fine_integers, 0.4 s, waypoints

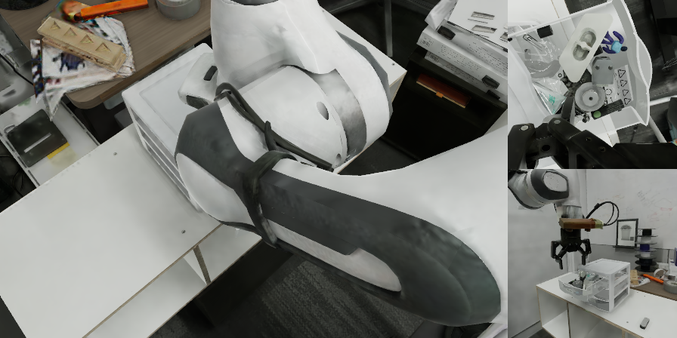R 527 -54 206, -1 -2 -100, -94 35 1, 89. Camera 315 141 786, 35 -30 -89, -65 -76 0
52723,-5372,20617,17810,-25645,89,8872

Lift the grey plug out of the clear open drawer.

53672,-5336,20717,18115,-25627,81,8871
